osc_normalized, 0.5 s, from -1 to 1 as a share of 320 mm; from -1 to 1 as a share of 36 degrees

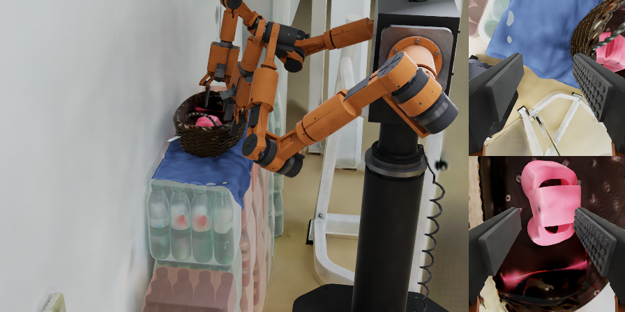R 528 -241 358, 16 6 -99, 99 1 16, 50. L 446 -26 402, 26 -28 -92, 44 -82 37, 47. Camera 154 1774 1264, 14 -87 -47, -99 -16 0

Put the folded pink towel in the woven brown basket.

[-0.166, -0.061, 0.198, -0.007, -0.203, 0.005, -0.43, 0.000, 0.000, 0.000, 0.000, 0.000, 0.000, -0.32]
